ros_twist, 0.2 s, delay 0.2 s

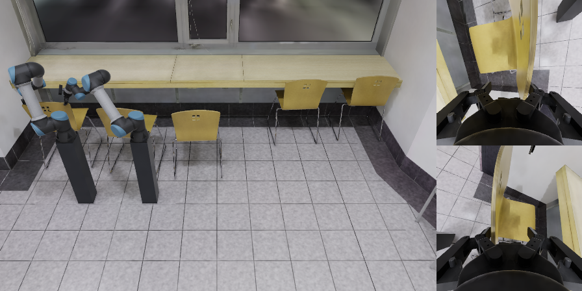R 437 440 79, 24 52 -82, 92 16 37, 85. L 418 746 83, 28 3 -96, -96 9 -28, 85. Camera -2283 -935 1819, 77 0 -64, 0 -100 0

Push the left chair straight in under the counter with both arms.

right_twist: {linear: {x: 0.035, y: -0.005, z: -0.002}, angular: {x: 0.05, y: -0.01, z: -0.03}}
right_gripper: {position: 0.085}
left_twist: {linear: {x: 0.040, y: -0.001, z: 0.001}, angular: {x: 0.03, y: -0.01, z: -0.02}}
left_gripper: {position: 0.085}
